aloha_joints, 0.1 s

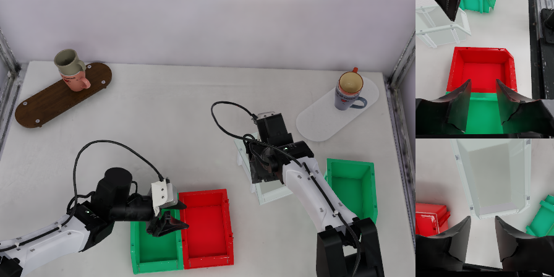R joints 20 97 75 -40 3 5, 368 -183 116, 47 11 -88, 24 -97 0, 42. L joints -35 80 37 16 42 18, 240 15 135, 16 -93 -32, -98 -18 1, 41. Camera -179 -64 1196, 51 2 -86, 5 -100 0
[-0.609, 1.399, 0.637, 0.286, 0.742, 0.316, 0.49, 0.341, 1.698, 1.306, -0.700, 0.055, 0.091, 0.50]

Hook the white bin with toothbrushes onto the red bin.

[-0.611, 1.402, 0.639, 0.281, 0.741, 0.322, 0.50, 0.242, 1.813, 1.479, -0.782, -0.040, -0.088, 0.51]
